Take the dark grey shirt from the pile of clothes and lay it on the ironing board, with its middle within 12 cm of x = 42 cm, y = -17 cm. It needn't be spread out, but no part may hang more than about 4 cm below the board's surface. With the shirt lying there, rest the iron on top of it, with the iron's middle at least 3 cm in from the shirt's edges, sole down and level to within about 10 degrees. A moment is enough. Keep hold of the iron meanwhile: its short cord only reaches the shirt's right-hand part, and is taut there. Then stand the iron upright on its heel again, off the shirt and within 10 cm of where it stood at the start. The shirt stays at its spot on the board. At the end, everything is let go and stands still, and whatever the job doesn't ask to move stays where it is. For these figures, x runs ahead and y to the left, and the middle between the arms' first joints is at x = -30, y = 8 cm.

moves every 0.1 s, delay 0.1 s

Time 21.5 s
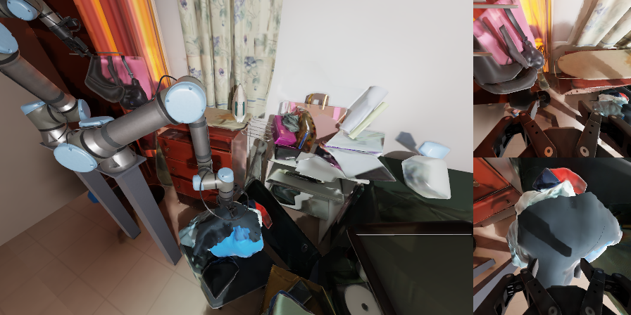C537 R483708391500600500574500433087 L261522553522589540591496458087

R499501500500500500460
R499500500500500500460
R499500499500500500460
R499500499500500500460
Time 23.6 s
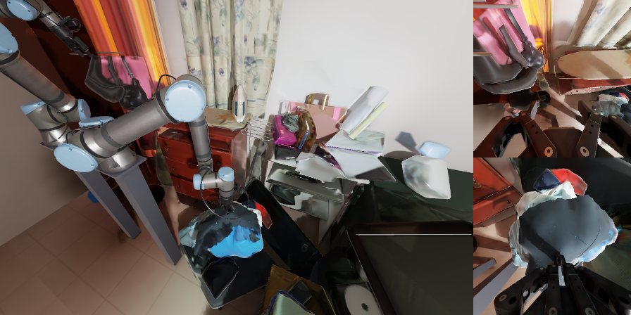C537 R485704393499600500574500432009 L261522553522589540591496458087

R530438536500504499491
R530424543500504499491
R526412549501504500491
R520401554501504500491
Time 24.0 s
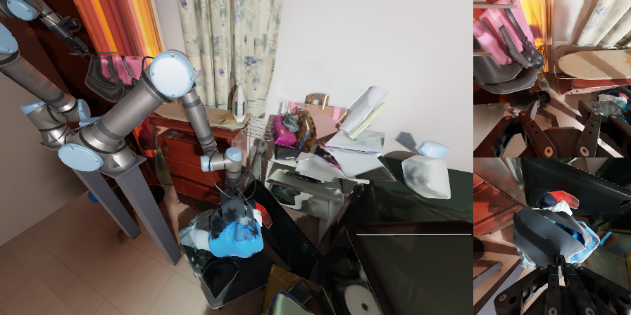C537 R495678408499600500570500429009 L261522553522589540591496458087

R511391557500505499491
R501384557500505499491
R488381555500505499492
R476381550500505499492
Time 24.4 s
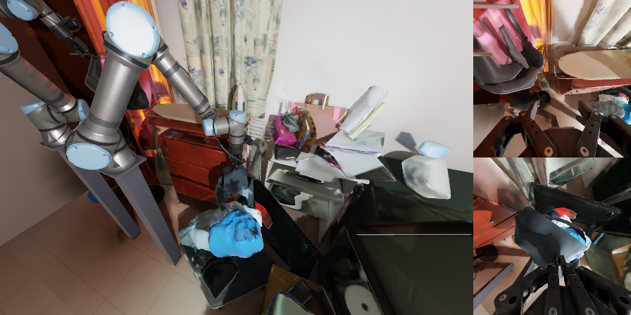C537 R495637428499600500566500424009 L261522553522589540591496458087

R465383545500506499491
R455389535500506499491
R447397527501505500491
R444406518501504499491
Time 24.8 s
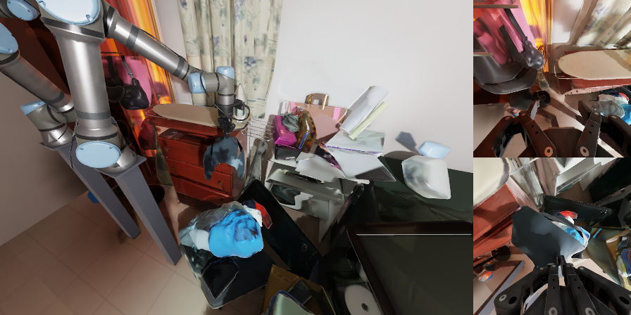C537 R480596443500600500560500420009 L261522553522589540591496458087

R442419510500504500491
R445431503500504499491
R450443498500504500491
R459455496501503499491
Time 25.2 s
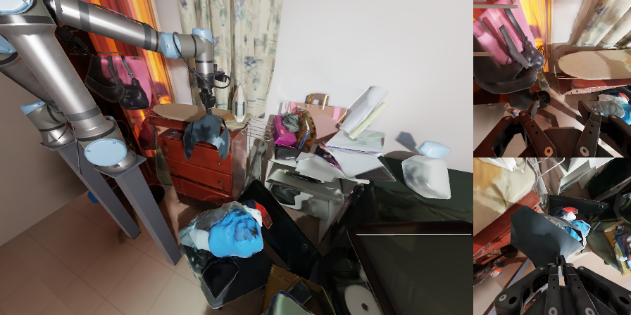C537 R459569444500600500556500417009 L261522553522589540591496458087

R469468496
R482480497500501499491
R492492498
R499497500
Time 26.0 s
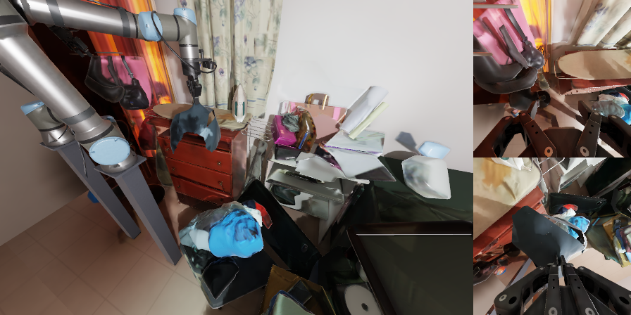C537 R450561443500600499554500416009 L261522553522589540591496458087

hold
hold
hold
hold
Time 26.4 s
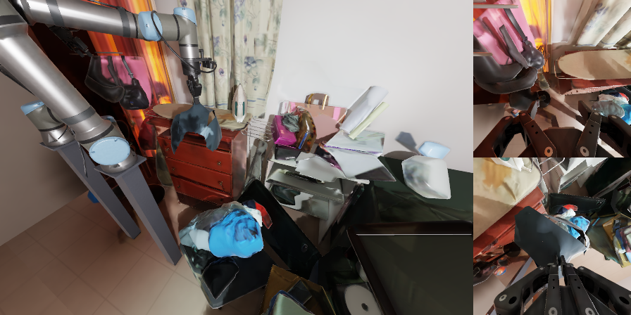C537 R451561443500600499554500416009 L261522553522589540591496458087

hold
hold
hold
hold
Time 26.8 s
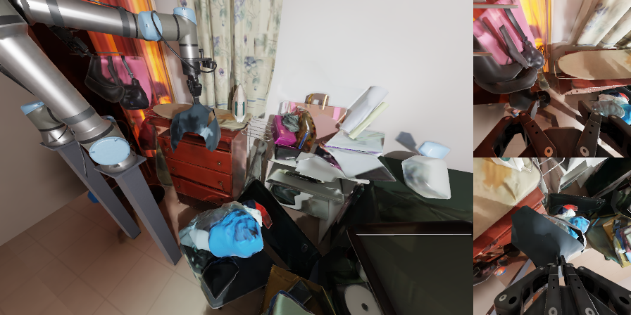C537 R451561443500600500554500416009 L261522553522589540591496458087

hold
hold
hold
hold
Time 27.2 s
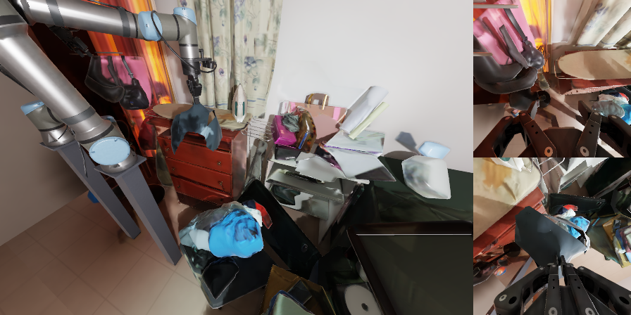C537 R451561443500600500554500416009 L261522553522589540591496458087

hold
hold
hold
hold
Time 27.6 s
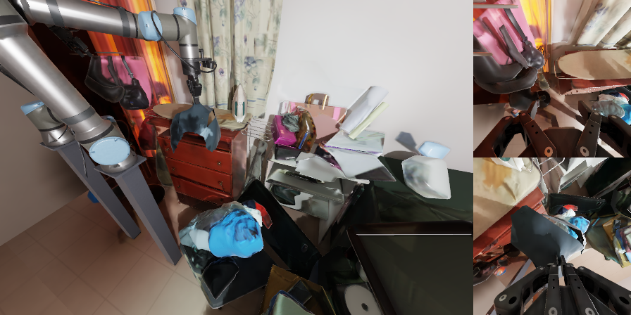C537 R451561443500600500554500416009 L261522553522589540591496458087

hold
hold
hold
hold
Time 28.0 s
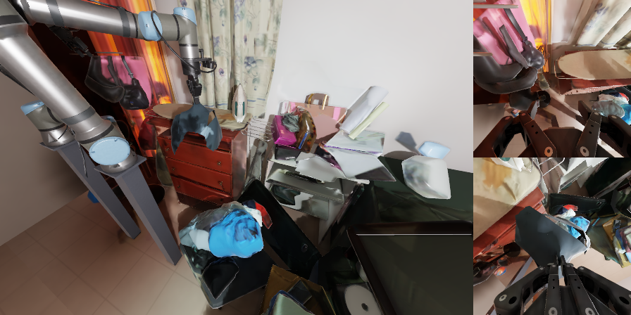C537 R451561443500600500554500416009 L261522553522589540591496458087

hold
hold
hold
hold
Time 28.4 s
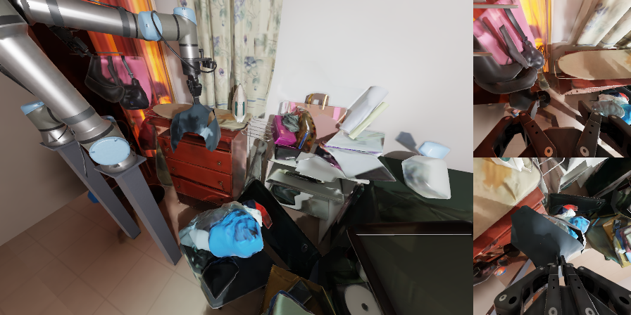C537 R451561443500600500554500416009 L261522553522589540591496458087

hold
hold
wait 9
R501499506
R506495522500502500491
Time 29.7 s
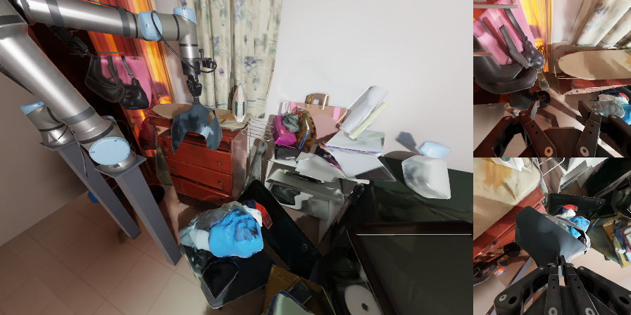C537 R451560443500600500554500416009 L261522553522589540591496458087

R512490548500504500491
R516487574500505500491
R514486597500506500491
R508488616500507501491
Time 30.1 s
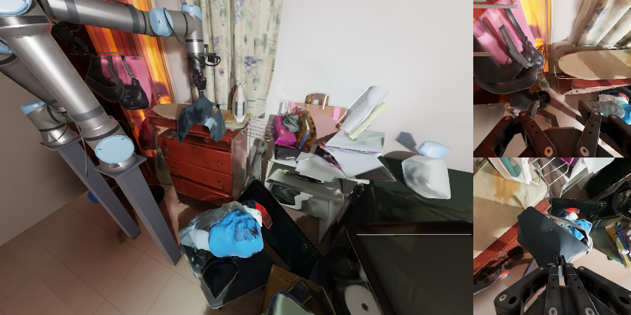C537 R456556467501600500549500413009 L261522553522589540591496458087

R497492631500509501491
R483498640500509501491
R469504643500509500491
R456509639499508500491
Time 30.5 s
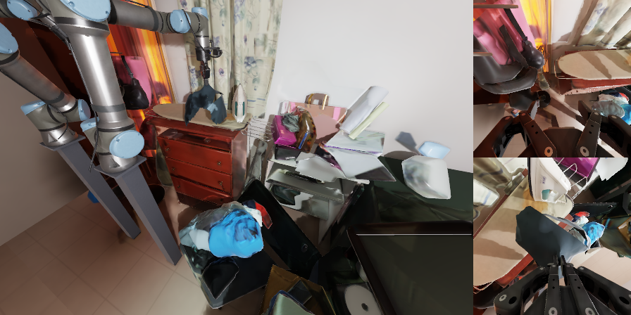C537 R451553518500600500539500408009 L261522553522589540591496458087

R446514628499508500491
R441517611499507500491
R443518590500506501491
R452516567500505501491
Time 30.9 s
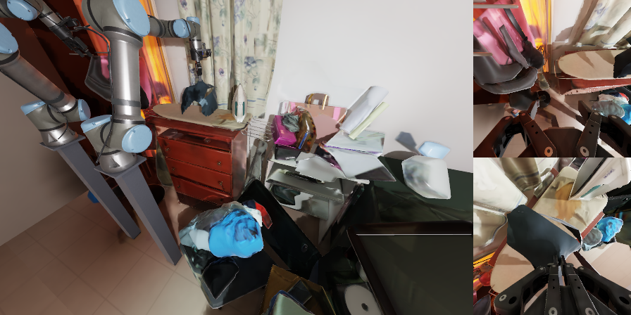C537 R430558561500600500531500405009 L261522553522589540591496458087

R468511540500503501491
R486506517
R497503504
hold
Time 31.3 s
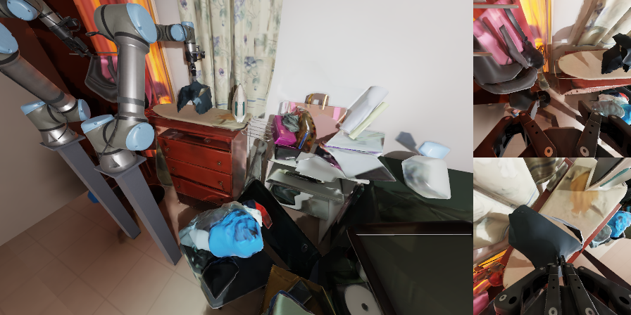C537 R422561571500600501528501404009 L261522553522589540591496458087

hold
hold
R502506498
R505511497
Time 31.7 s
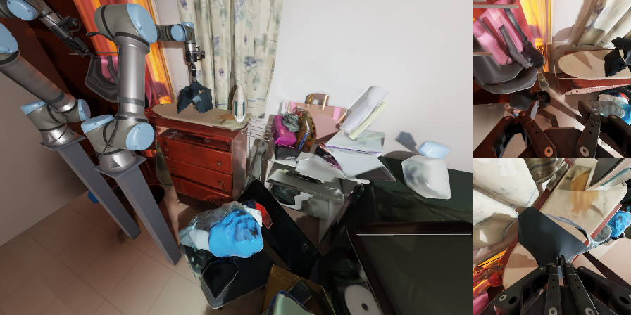C537 R422561571500600500528500404009 L261522553522589540591496458087

R507515496
R508515496
R506514497
R506514497
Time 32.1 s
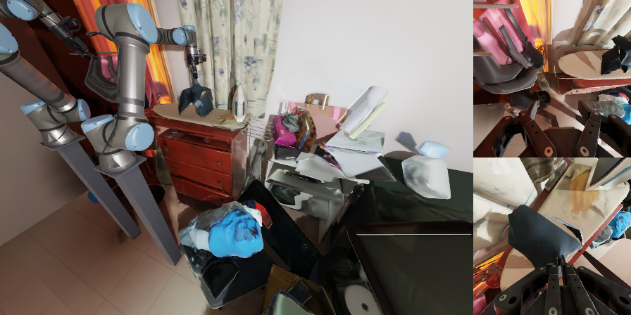C537 R424566569500600500528500404009 L261522553522589540591496458087

R506514497
R507515496
R507515496
R506514497
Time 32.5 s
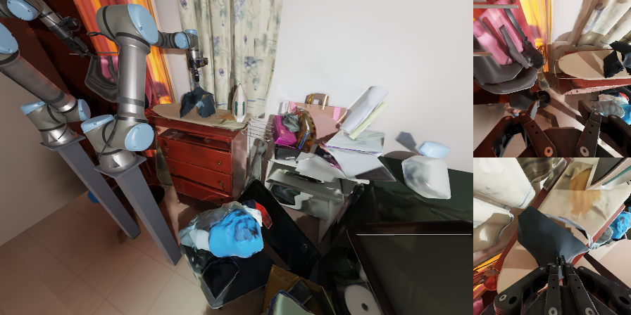C537 R426571568500600500528500404009 L261522553522589540591496458087

R506514497
R506515497
R507516496
R507516496
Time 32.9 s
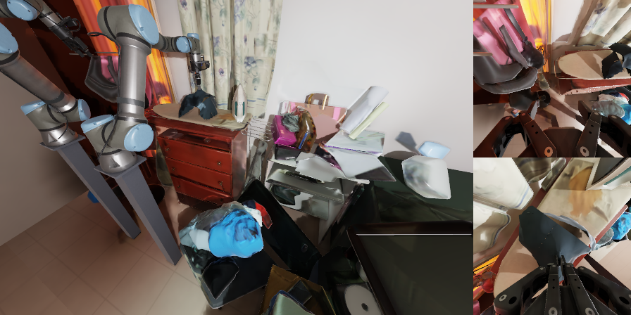C537 R429576567500600500528500404009 L261522553522589540591496458087

R506514496
R506513496
R506513497
R506513497
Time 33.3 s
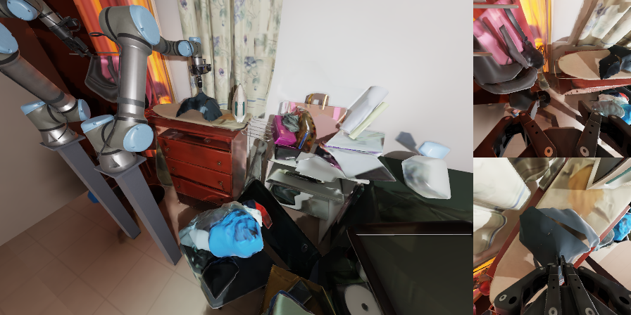C537 R431580566500600500528500404009 L261522553522589540591496458087

R506513497
R505511497
R505510497
R503508498
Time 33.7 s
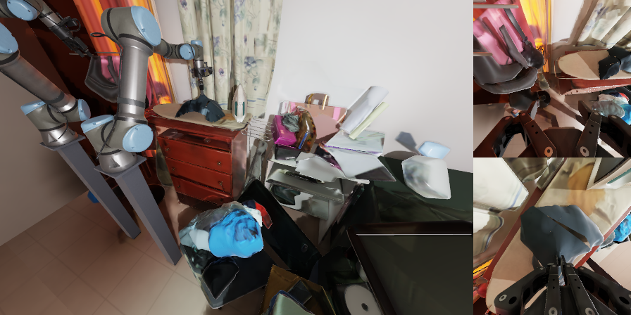C537 R433584566500600500528500404009 L261522553522589540591496458087

R503508498
R503507498
R503508498
R503507498
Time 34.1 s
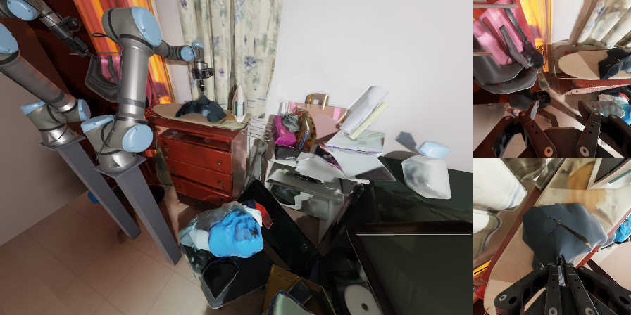C537 R434586565500600500528500404009 L261522553522589540591496458087

R502507498
R502506498
R502505498
R502505499
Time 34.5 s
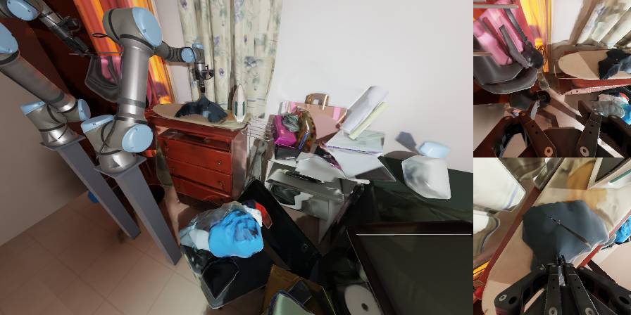C537 R435588565500600500528500404009 L261522553522589540591496458087

R502505499
R502505499
R502504498
R501504498
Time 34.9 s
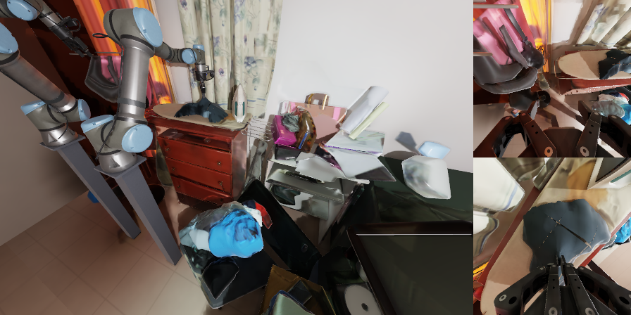C537 R435589564500600500528500404009 L261522553522589540591496458087

R501504498
R501504499
R502504499
R502504499
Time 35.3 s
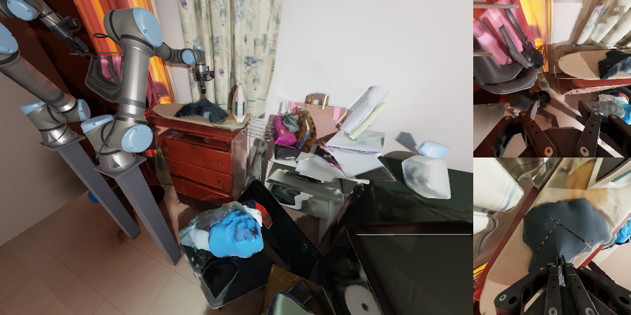C537 R436590564500600500528500404009 L261522553522589540591496458087

R502503499
R501504499
R501504499
R501504498
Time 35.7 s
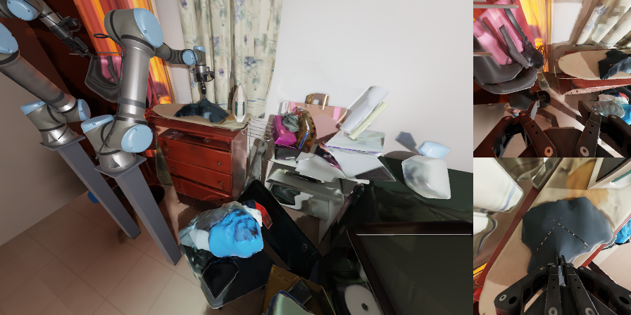C537 R436591564500600500528500404009 L261522553522589540591496458087

R501503498
R500502499
hold
hold
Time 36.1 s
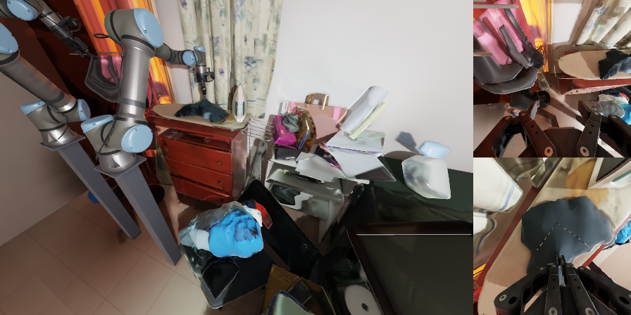C537 R436591564500600500528500404009 L261522553522589540591496458087

R500501499499500500540
R500501500499500500540
R500500500500500500540
R500500501500500499540
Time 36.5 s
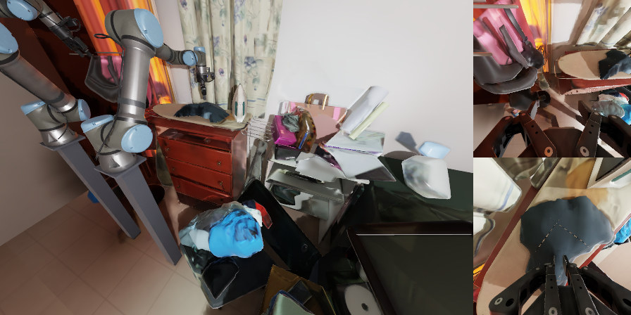C537 R436592564500600500528500404033 L261522553522589540591496458087

R500500500500500500540
R500499500500500500540
R500499500500500500529
R500500500500500500516
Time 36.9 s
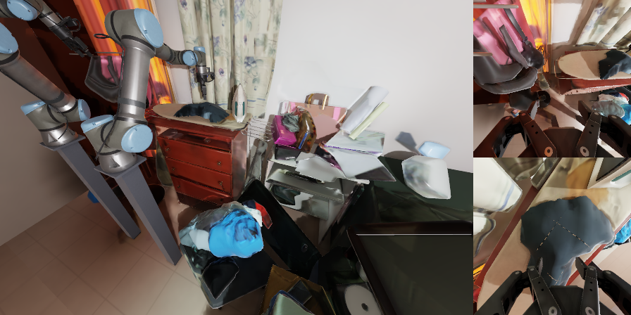C537 R436592564500600500528500404085 L261522553522589540591496458087

hold
hold
hold
hold
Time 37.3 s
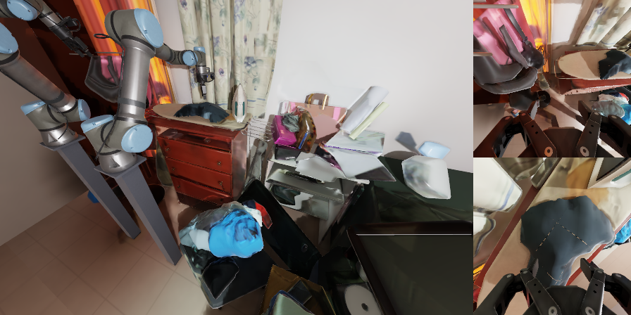C537 R436592564500600500528500404088 L261522553522589540591496458087

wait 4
R500494500
R500488500
R500483500
R500483500
R500485500
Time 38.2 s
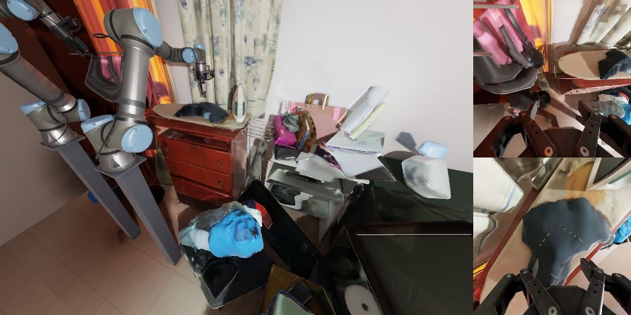C537 R436587564499600500528500404088 L261522553522589540591496458087

R500491500
R500496500
hold
hold
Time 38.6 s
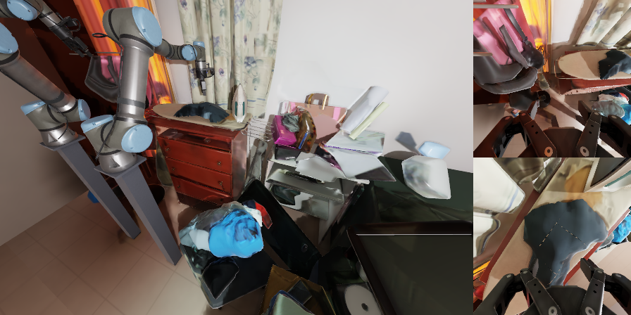C537 R436585564500600500528500404088 L261522553522589540591496458087

R502500499
R507501497502498500500
R515503493505496501500
R522505489508494502500
R529506484510492502500
R534506480511490501500
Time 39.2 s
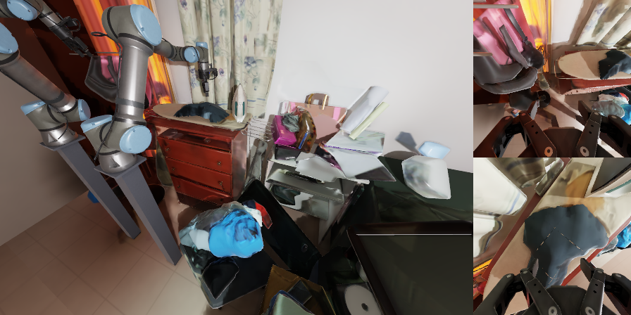C537 R444586560497600508534509406088 L261522553522589540591496458087

R539506475513489500500
R542505470515488498500
R544503464517487496500
R545501459518485494500
